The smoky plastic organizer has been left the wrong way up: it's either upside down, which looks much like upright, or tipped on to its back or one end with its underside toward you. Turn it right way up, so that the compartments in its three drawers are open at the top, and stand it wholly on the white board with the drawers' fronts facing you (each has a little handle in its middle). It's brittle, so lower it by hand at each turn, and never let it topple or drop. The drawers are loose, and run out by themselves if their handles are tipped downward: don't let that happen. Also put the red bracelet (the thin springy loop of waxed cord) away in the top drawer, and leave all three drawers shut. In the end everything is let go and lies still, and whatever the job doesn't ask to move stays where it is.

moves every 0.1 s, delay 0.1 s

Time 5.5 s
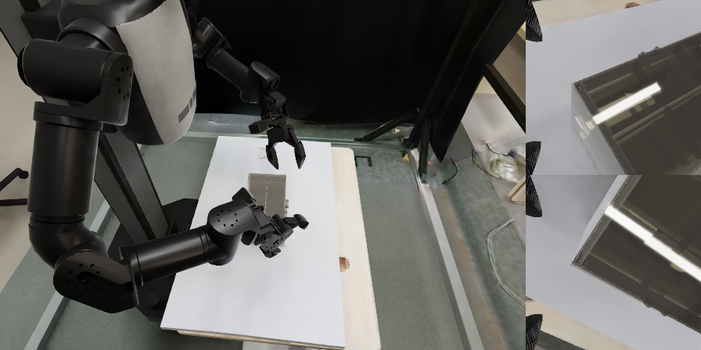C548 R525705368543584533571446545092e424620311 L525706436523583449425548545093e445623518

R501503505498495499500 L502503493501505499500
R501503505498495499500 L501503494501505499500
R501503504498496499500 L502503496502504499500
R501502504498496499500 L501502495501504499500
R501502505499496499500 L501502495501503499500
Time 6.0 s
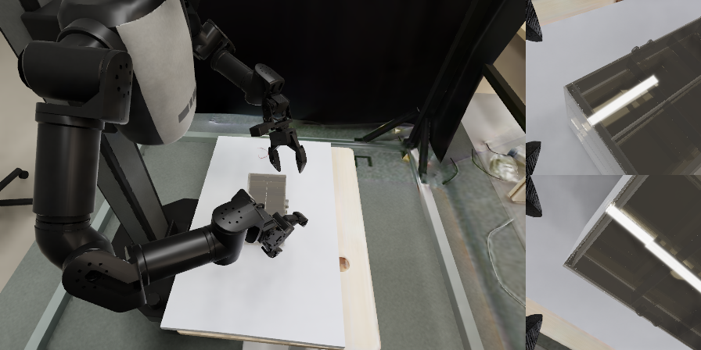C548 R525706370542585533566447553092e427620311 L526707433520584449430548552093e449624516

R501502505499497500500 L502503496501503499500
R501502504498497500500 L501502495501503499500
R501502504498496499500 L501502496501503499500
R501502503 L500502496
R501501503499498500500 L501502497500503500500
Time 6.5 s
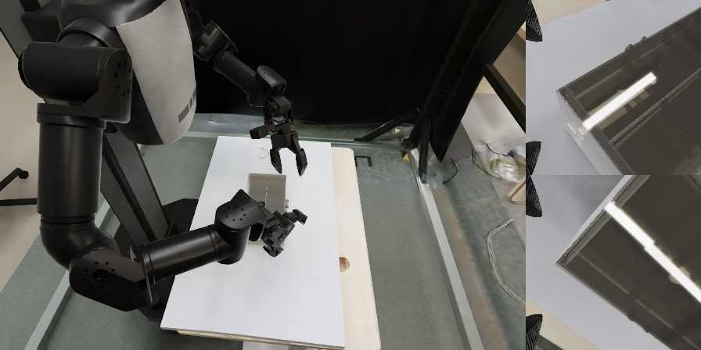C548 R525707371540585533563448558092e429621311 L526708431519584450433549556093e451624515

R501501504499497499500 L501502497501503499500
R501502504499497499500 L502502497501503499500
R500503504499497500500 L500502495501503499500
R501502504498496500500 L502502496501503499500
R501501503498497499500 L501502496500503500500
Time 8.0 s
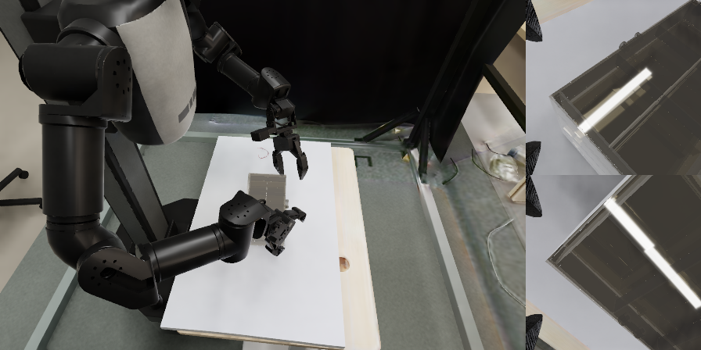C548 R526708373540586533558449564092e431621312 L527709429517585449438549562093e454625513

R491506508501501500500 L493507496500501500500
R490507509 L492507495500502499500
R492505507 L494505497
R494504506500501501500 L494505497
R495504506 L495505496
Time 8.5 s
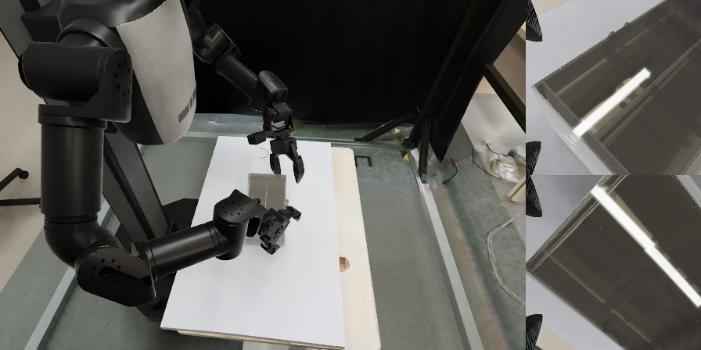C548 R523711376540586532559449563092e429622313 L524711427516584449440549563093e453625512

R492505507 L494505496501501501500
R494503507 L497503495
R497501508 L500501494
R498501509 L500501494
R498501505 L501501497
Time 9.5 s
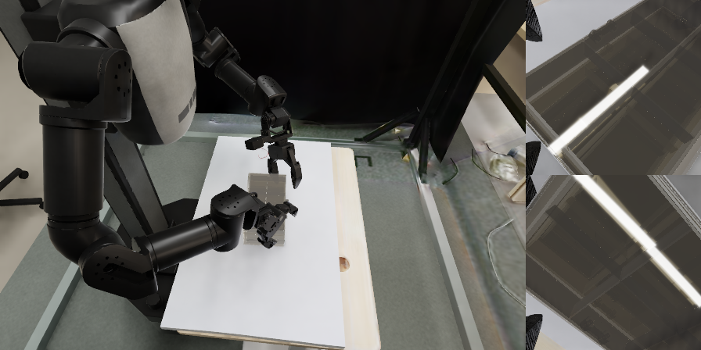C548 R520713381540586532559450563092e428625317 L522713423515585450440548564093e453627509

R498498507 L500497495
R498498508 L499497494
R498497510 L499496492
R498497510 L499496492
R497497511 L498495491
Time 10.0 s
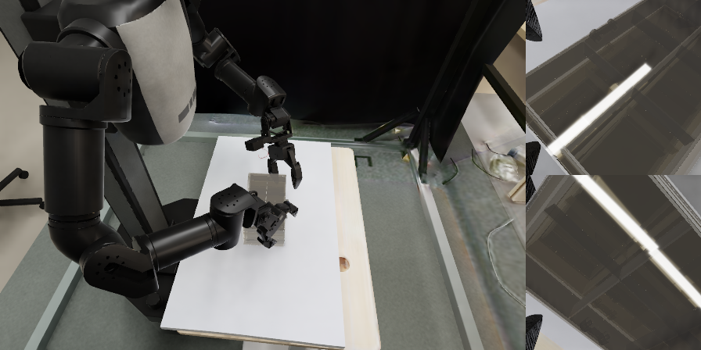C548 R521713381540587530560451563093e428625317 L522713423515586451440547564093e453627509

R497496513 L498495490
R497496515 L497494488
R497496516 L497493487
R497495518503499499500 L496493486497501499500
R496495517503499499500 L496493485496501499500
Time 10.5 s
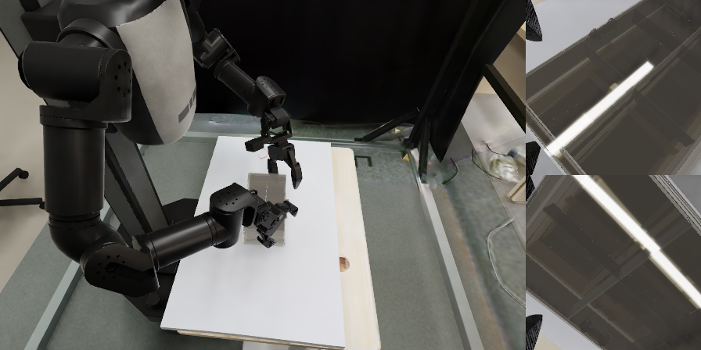C548 R521713381541587528560451563093e427625318 L522714423515587453439546565093e453628509

R496495517504499500500 L496492485496501499500
R496495518504498500500 L496493485496501500500
R496495518504498500500 L496493485496501500500
R496495518504498500500 L496493486496501500500
R496495518504498500500 L496493486496501500500
R496495518504498500500 L496493485496501500500
R496495518504498500500 L496493485497501500500
R496495518504498500500 L496493485497501500500
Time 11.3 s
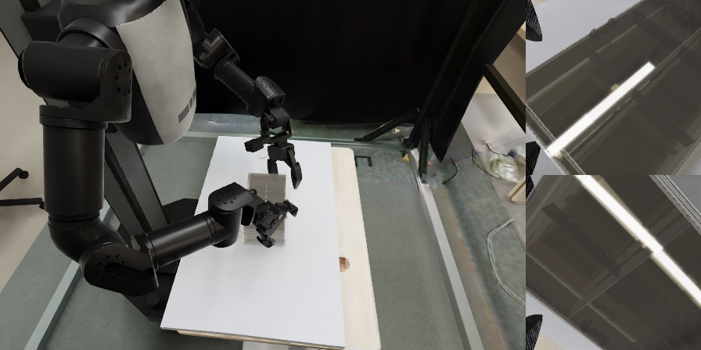C548 R521713381541587528560451563093e428625318 L522714423516587453439546564093e453628509

R496495518504498500500 L496492485496502499500
R497491517508497506500 L497488484491503505500
R497487516513495511500 L498484483486503511500
R502482515516495511500 L502480483485502513500
R505480513516496511500 L503479483485502512500
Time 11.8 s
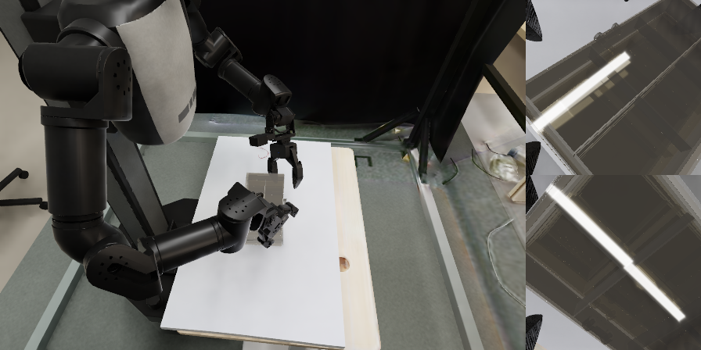C548 R519712381530588536564453561093e431624316 L521712423505584445434544561093e456627508

R504480511516497511500 L503479481488502507500
R505480511516497511500 L503478481492501503500
R505481509516498511500 L501477480494501501500
R507481510517499511500 L500477481495501499500
R506478510513500507500 L501475482496501498500
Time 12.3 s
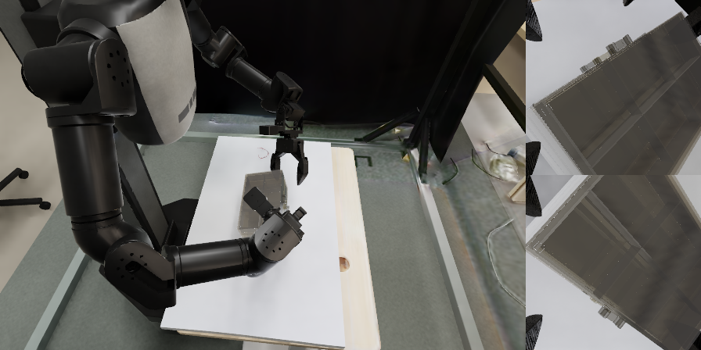C548 R519706380507581558574456552093e443621314 L522706420496578438430542558093e461626507

R507475509509500504500 L501473482496501499500
R505472507507500501500 L501471480495501499500
R507471504505500499500 L501469477495501499500
R505471503505500498500 L501470476495501499500
R504471502505500498500 L502470475495502499500
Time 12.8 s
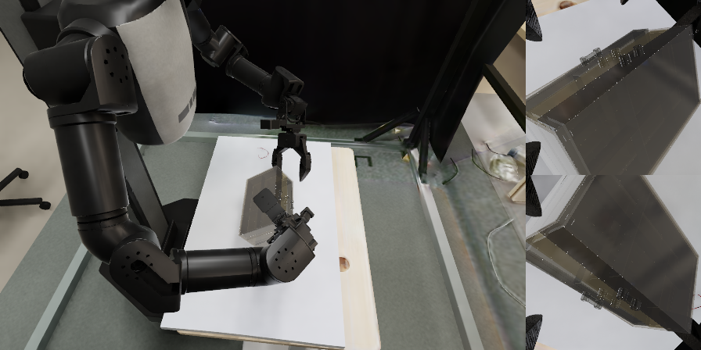C548 R521698377504578562576458549093e446619313 L523698418496578438431542558093e461626508

R504478502504500499500 L502476474495502499500
R504485502504500499500 L503481475496501499500
R504492507504500498500 L500491481496501499500
R503498509504500498500 L497497484496501499500
R502500511504499498500 L497501487496501499500
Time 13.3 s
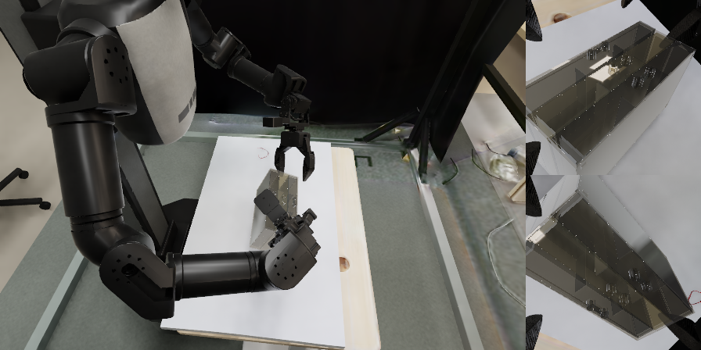C548 R522694373504578562577457548093e445617310 L525694413496578438431543558093e462626506

R502500512504499499500 L497500488496501499500
R501500511503500499500 L497498488496501500500
R500501511 L496499489497501500500
R498502511503499500500 L495500490
R498502510503499500500 L495500490
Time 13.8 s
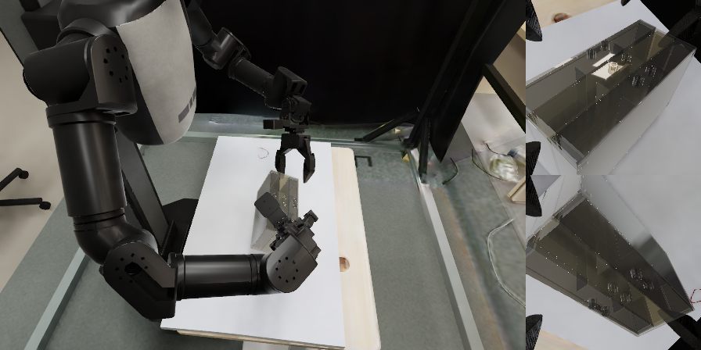C548 R523696372506577563576456548093e446617311 L526696413496577437431544558093e463626505

R498502509 L495501491
R498502509 L495502492
R498502508 L496502493
R498502507 L497502494
R499501504 L497501496
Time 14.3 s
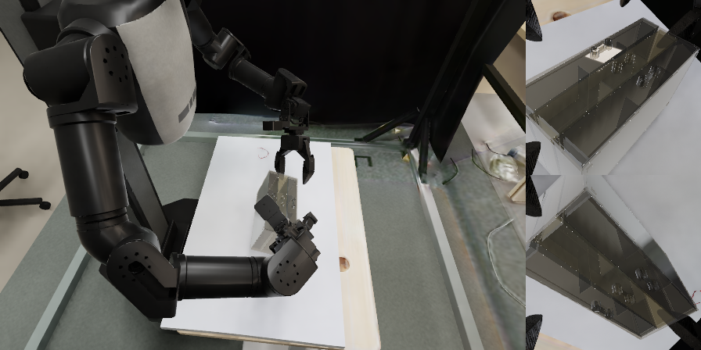C548 R522697372505577564576456548093e447618312 L525697413496577436432544558093e463627505

R499500501 L498500498
R500500499501499500500 L499500501
R501500497500498500500 L501500505
R502503497498496501500 L502503505499502500500
R502506498497495501500 L503506505500504500500
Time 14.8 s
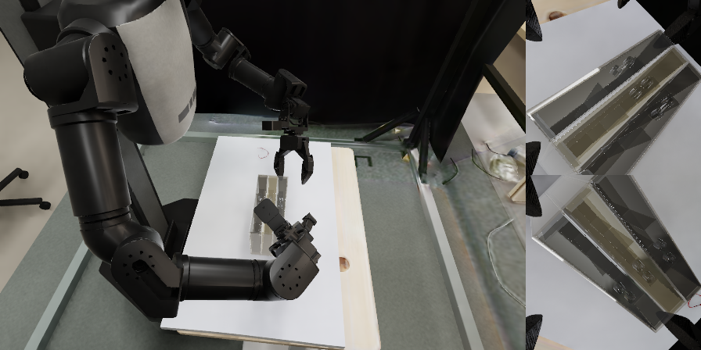C548 R522698372503577564575456550093e449618313 L524697413494575434433546558093e464626505

R502507500497495501500 L504506503500504501500
R501507499497495501500 L503505501500504501500
R502504499498497501500 L502504501
R502503499498497501500 L501504501500502500500
R501504499498497501500 L500505500499503500500
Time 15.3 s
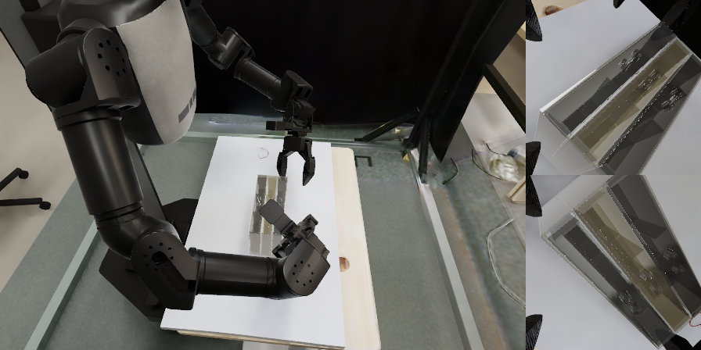C548 R522701371497580560571460557093e455617316 L525700414490575435436545562093e468625503

R501505500497497501500 L502505501500503500500
R501505500497497501500 L502505501500503500500
R501503500498496500500 L502504501500503500500
R501503499498496500500 L502505501500503501500
R501504499498497501500 L502504500500503500500
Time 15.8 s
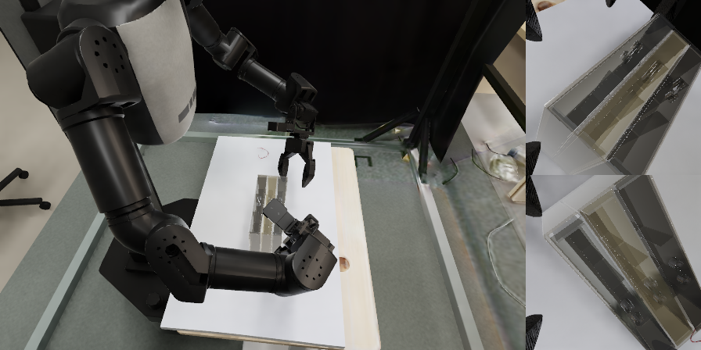C548 R522704371492582556568463563093e460617319 L526702415485574435439545565093e472624500

R501504500498497501500 L502504500500502500500
R501504499498497501500 L501504501500503500500
R501504499498497501500 L501505501
R501504499498497500500 L503505501500502501500
R501504499498497500500 L501505501500503501500
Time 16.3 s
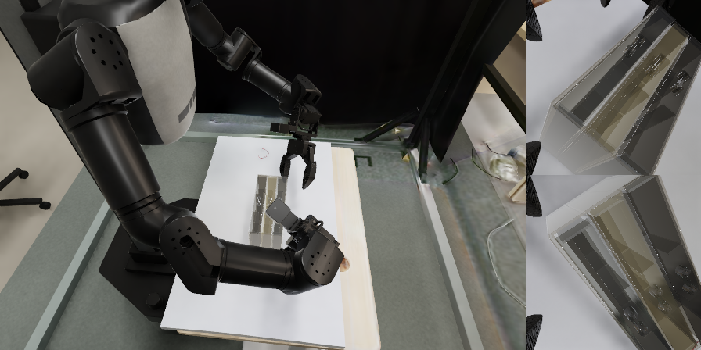C548 R523706371487584552564467569093e465616322 L526704415481574435443545569093e477623497

R501503500 L503503500
L501502500
hold
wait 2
R499500496501501501500 L498500500500501500500
R498500492501502502500 L495500500
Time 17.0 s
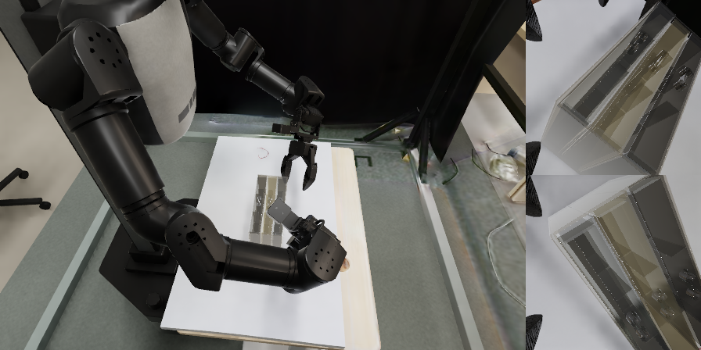C548 R523707371486585551564468570093e466616323 L526705415480574436444545569093e479623495

R497499489502505503500 L492501500500501500500
R496499487503506503500 L491501500
R496500488502505502500 L495501501500501500500
R495500492504508504500 L495500501
R493499495506512506500 L493500500
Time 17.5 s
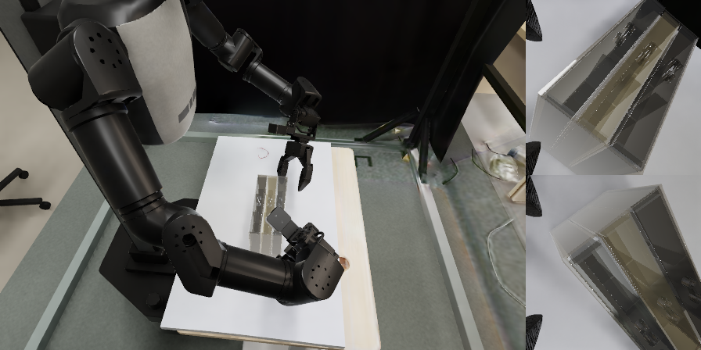C548 R521707367487582556570468564093e465616321 L523705414478574436445545570093e477623496

R491502498506514507500 L492500499501501500500
R490501505507514507500 L494500498
R493500512506509505500 L498500495
R496500511503505503500 L499501494
R501498511 L500500493
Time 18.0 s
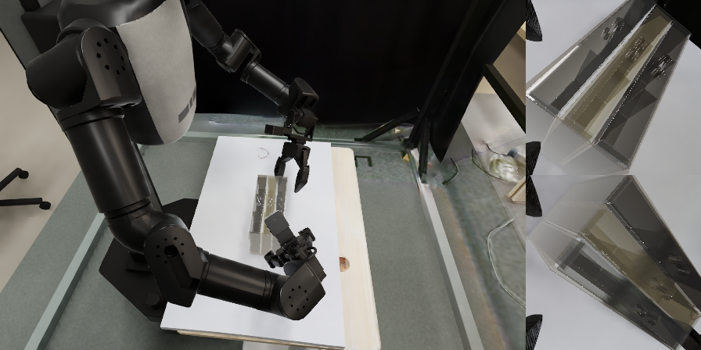C548 R518707369491575566585471545093e458619320 L520705412478574437446545571093e475624496

R501498511 L499500493
R501498509 L498498493
R501496509 L497496491
R501495510 L497494488
R501494514 L496492486
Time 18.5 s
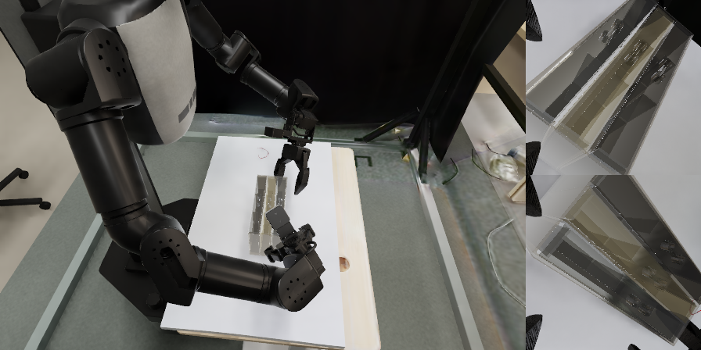C548 R518707372491575565585472544093e455620319 L520705411478575438446543572093e474625496

R504485514502499494500 L499483486497498495500
R506476514502499490500 L501475486496496490500
R508471514503499486500 L503469487494495487500
R506472514503499485500 L503469488493494485500
R504475514503499485500 L501472488493493484500
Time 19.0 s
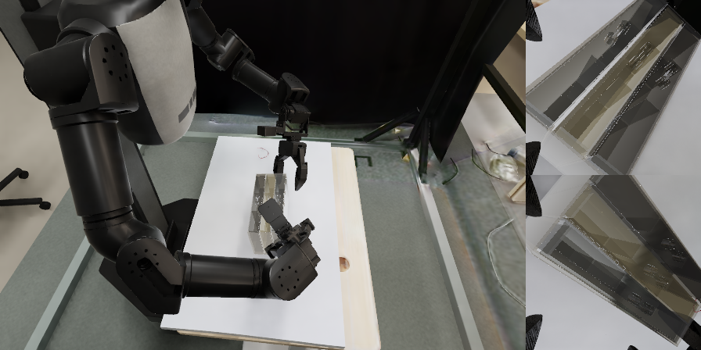C548 R519701372502578562580461546093e446619313 L522700411496578438448551568093e464626504

R503477514503498484500 L499474489493494484500
R503479514502498483500 L497476489492494484500
R502480514502498484500 L497478490492494484500
R500482514503498483500 L495481490493497486500
R500483514503498482500 L494482489494499488500
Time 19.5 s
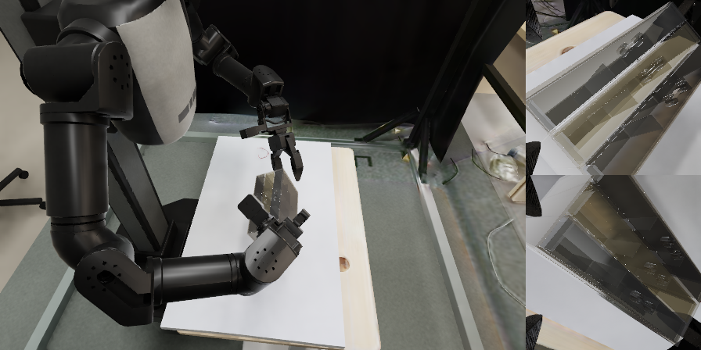C548 R521695372521577561567444548093e436616307 L524694412524573435456567560093e450626512

R498485514502498482500 L495484489494500488500
R497485513502498482500 L494486489495501488500
R495487514503498483500 L494488489496502488500
R495488513502498483500 L494489489495502488500
R495490513502498482500 L493491489495501489500
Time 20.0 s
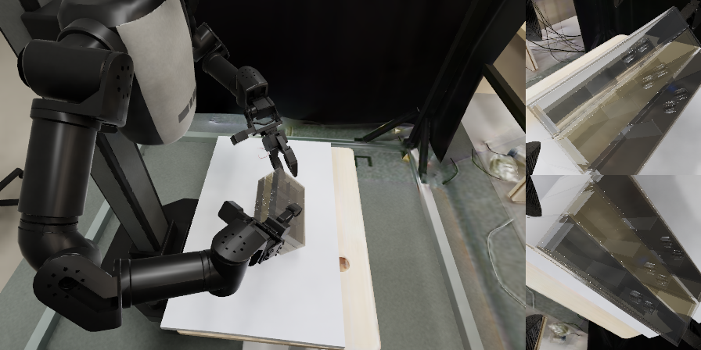C548 R522692372543568559545427551093e424614305 L525691413540563434472577557093e442625515

R494491513502498482500 L492492489496501489500
R493494513502498483500 L492494489496502489500
R493496513502498483500 L492497489496502489500
R490500513503498490500 L489502491497501494500
R485503513503499498500 L484505491497502499500
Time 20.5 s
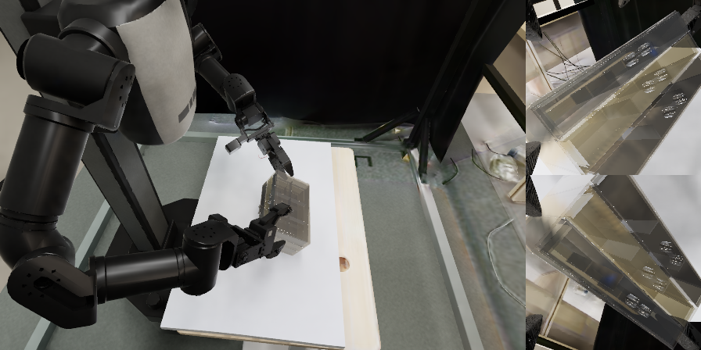C548 R522691373561553559520418554093e414614305 L524691413552553433489582556093e436625516

R489501512503499500500 L487500490497502500500
R488500513503499500500 L487500491497502500500
R486502513503499500500 L486501491497502500500
R487502513503499500500 L487500490498502501500
R490503512503499500500 L489501491498502501500
